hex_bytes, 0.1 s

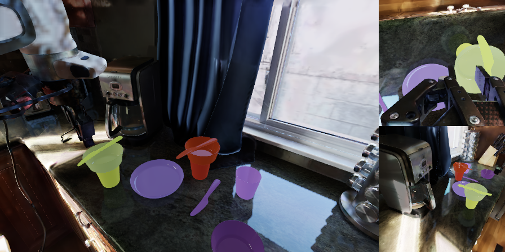R -262 250 400, -1 99 13, -71 -10 70, 32. Camera 487, 0 47 88, 100 0 0

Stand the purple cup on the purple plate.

7C87BF80880C80D7DDA2F
